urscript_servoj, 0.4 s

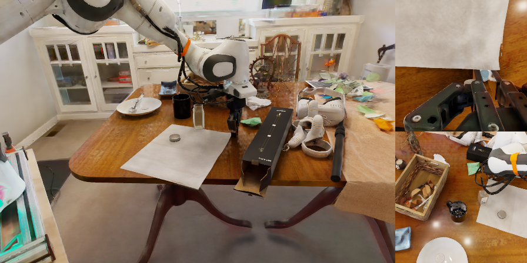R joints 7 63 -17 -70 20 131 44, 743 -73 15, 0 0 -100, 85 52 0, 15. Camera 135 -682 470, 51 72 -46, 80 -60 -4
servoj([0.1166, 1.1035, -0.3007, -1.2164, 0.3502, 2.2917, 0.7627])
rq_move(210)

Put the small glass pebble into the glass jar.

servoj([0.1186, 1.1090, -0.3040, -1.2082, 0.3512, 2.2929, 0.7599])
rq_move(254)
